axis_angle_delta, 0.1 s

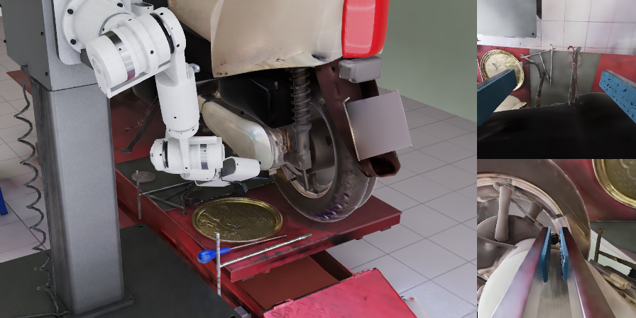R 518 -12 185, 93 13 -35, -30 81 -50, 9. L 352 422 425, -3 -2 -100, -6 100 -2, 94. Camera -493 -1502 1036, 48 77 -41, 85 -53 0

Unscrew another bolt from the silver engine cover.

right position: -0.2 0.0 0.0; rotation: -0.68 -0.64 -0.36 0.1; gripper: 0.2
left rotation: 0.95 -0.02 0.31 0.1
